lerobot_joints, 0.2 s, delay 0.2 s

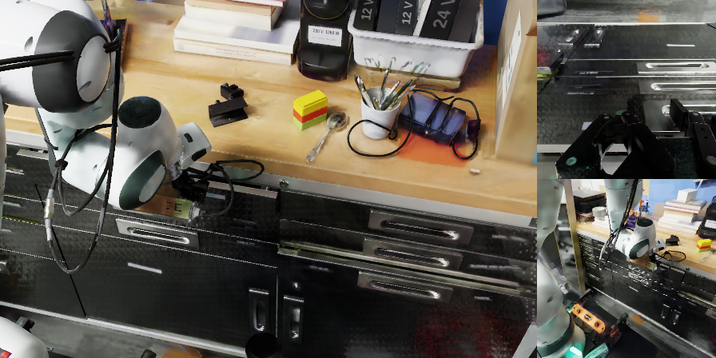R joints -3 31 4 -135 12 186 -16, 572 -7 237, 31 2 -95, -6 100 0, 43. Camera -219 -437 1197, 67 21 -71, 30 -96 0
{"j1.pos": -3.0, "j2.pos": 31.2, "j3.pos": 3.7, "j4.pos": -134.9, "j5.pos": 11.6, "j6.pos": 185.9, "j7.pos": -15.8, "grip.pos": 52}

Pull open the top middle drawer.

{"j1.pos": -2.0, "j2.pos": 32.5, "j3.pos": 2.9, "j4.pos": -133.2, "j5.pos": 11.7, "j6.pos": 185.4, "j7.pos": -15.7, "grip.pos": 52}
